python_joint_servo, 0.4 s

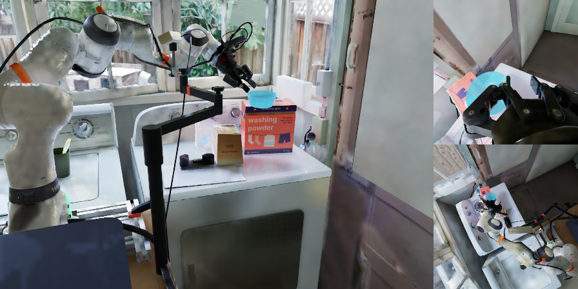R joints -26 60 -54 -59 -8 113 -80, 314 -743 309, -61 -52 -60, -51 83 -20, 46. Camera -921 -194 565, 89 -30 -34, -32 -95 0
arm.servo_j([-0.449, 1.043, -0.943, -1.032, -0.140, 1.974, -1.400])
arm.gripper.move(0.046)

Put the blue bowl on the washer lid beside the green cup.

arm.servo_j([-0.460, 1.076, -0.955, -1.012, -0.164, 2.033, -1.395])
arm.gripper.move(0.045)
